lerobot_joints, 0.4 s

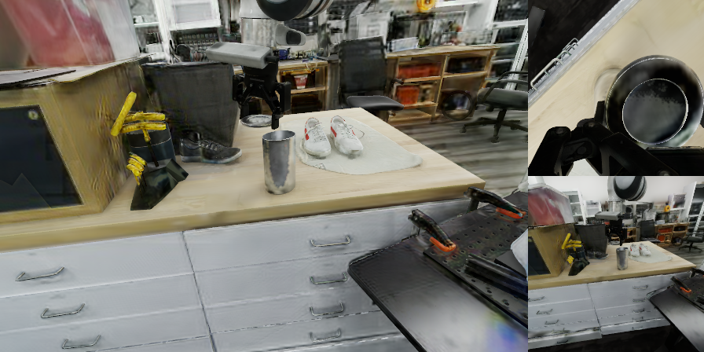R joints 17 8 18 -125 -5 139 97, 480 330 198, 9 7 -99, 86 49 11, 83. Camera -101 562 388, 82 -33 -47, -41 -91 -7
{"j1.pos": 16.5, "j2.pos": 8.3, "j3.pos": 18.3, "j4.pos": -124.6, "j5.pos": -5.1, "j6.pos": 138.7, "j7.pos": 97.4, "grip.pos": 95}

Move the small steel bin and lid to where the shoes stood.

{"j1.pos": 23.4, "j2.pos": 24.9, "j3.pos": 17.8, "j4.pos": -111.4, "j5.pos": -11.5, "j6.pos": 134.4, "j7.pos": 107.7, "grip.pos": 50}
